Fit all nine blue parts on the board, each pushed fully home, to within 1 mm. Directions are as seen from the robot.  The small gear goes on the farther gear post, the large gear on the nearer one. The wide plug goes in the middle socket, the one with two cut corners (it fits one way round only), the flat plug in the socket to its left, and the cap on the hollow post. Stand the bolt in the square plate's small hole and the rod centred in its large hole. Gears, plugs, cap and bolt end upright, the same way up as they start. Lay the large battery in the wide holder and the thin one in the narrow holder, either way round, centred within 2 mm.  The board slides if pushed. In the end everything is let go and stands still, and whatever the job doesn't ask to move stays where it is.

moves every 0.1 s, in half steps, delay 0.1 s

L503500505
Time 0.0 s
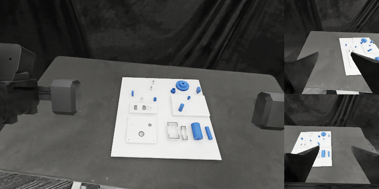C551 R574564303510564577599500487086 L451564313501565576600503496087

L509502518498502499500
L515506537494500498500
L526510555492500499500
L535518571490502499500
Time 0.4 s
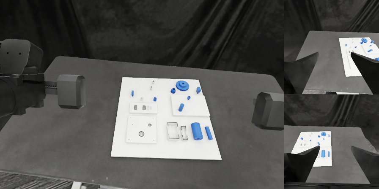C551 R574564303510564577599500487086 L454565320502568574600503495087

L542532584485502499500
L552544591485502499500
L561554596485502499500
L567570596485502499500
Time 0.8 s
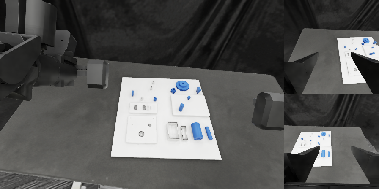C551 R574564303510564577599500487086 L465577340503576565600502493087

L573582592485502501500
L575594584485502501500
L576600576484500503500
L574606563484500503500
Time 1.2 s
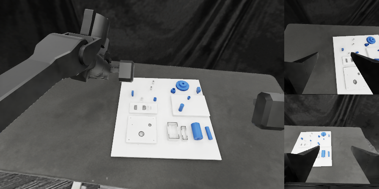C551 R574564303510564577599500487086 L478594355502582557600503492087

L567602552489500503500
L561594537491502503500
L550582527491502503500
L538558519493500502500
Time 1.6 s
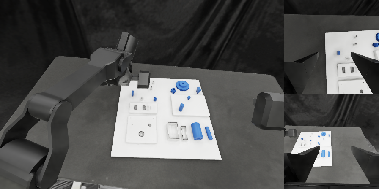C551 R574564303510564577599500487086 L490614363500587550599505491087

L522534510
L511514504
L506500502
hold
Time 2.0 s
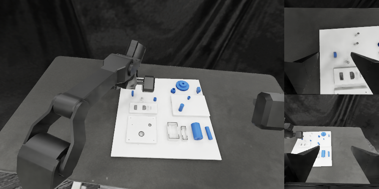C551 R574564303510564577599500487086 L492619364499588548599505492087

hold
L504498499
L502498501
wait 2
L500496500
hold
L500500500500500500460
L498504499500500500460
L502512501500500500460
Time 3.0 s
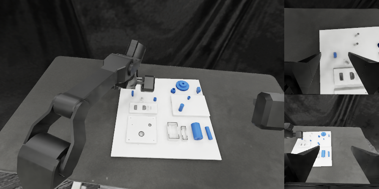C551 R574564303510564577599500487086 L492619364499588548600505492051

L501516498500496500477
L499520497
L501522498500494500500
L499512502
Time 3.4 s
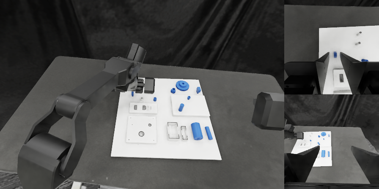C551 R574564303510564577599500487086 L492623364498587549600505495027

L498514499
L498512499500496500500
L498512499
L501512498
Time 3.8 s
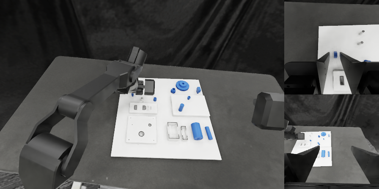C551 R574564303510564577599500487086 L492625364497587549600505497027

L501514498
L502510501
L501508498500500500492
L500506500500500500492
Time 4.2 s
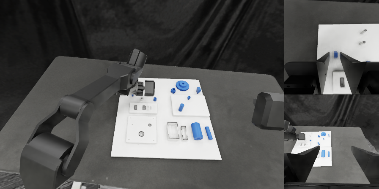C551 R574564303510564577599500487086 L492627363497587549600505497022

L500506500500500500484
L500500500500500500490
hold
hold
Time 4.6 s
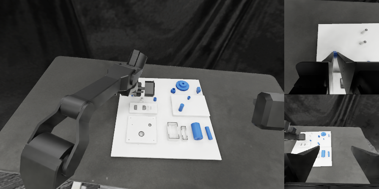C551 R574564303510564577599500487086 L492627364497587549600505497007

L500498500
L500496500
L500492500500500500505
L500486500
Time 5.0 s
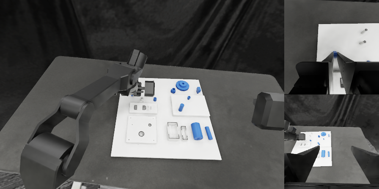C551 R574564303510564577599500487086 L492626363497587549600505497007

L500480500
L497478501
L500484500
L502494501
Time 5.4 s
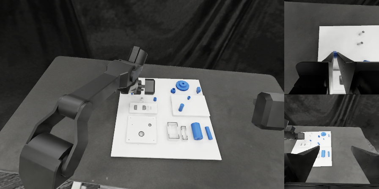C551 R574564303510564577599500487086 L492623364497587549600505497007

hold
hold
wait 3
L503500492
L511500472
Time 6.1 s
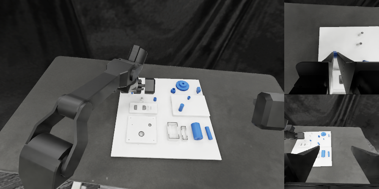C551 R574564303510564577599500487086 L492623363497587549600505497007

L516500446
L519500430
L515502425
L510502432
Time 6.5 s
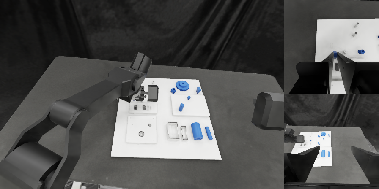C551 R574564303510564577599500487086 L495623349497587549600506497007

L505504453500498500500
L500500481
hold
hold
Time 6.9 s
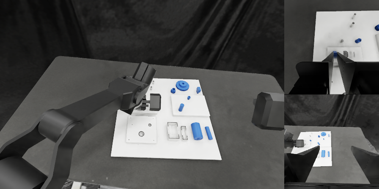C551 R574564303510564577599500487086 L496623345496587549600506498007

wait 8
L498504499
L499508497
L498508499
L500508500
L502506501
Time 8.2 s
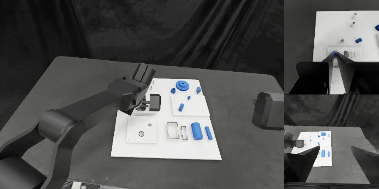C551 R574564303510564577599500487086 L496624345496587549600505498007

L501510498
L498510499
L500508500
L500508500
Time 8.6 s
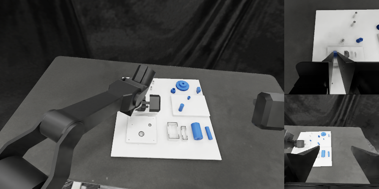C551 R574564303510564577599500487086 L496625345496587549600505498007

L500508500
L499506497
L499506497
L499508497
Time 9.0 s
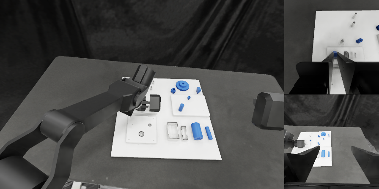C551 R574564303510564577599500487086 L496625345497587550600505498007

L498506499
L499506497
hold
L499504497
L500502500
L501504498
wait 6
L500494500
L499486497
L499490497
L500492500
L501494503
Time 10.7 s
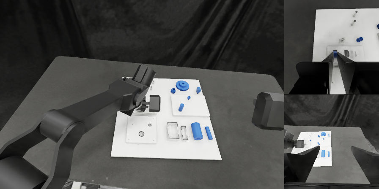C551 R574564303510564577599500487086 L496625344496587548600506498007

L501498503
L501500503
L499502502
L499504502
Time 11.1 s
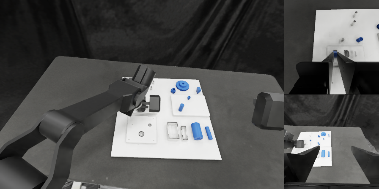C551 R574564303510564577599500487086 L496625344496587549600506498007

L501502503
hold
hold
hold
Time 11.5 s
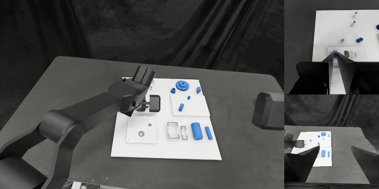C551 R574564303510564577599500487086 L496625345496587549600506498006

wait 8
L500494500
L500486500
L499488502
L499494502
L501496504
L503498505
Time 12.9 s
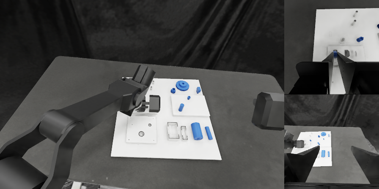C551 R574564303510564577599500487086 L495625344496587548600506498006

L501500503
L501500503
L501502503
L501504503
